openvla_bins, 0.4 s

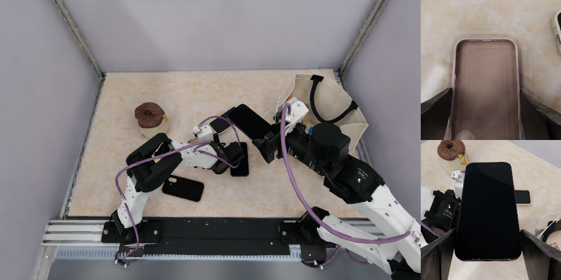R 151 -18 712, -62 -52 59, 76 -57 30, 72. L -35 40 1052, -41 -42 81, 88 -42 23, 75. Camera 955, -4 -49 -87

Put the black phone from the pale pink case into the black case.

128 128 128 128 128 128 178 129 128 127 128 128 128 255
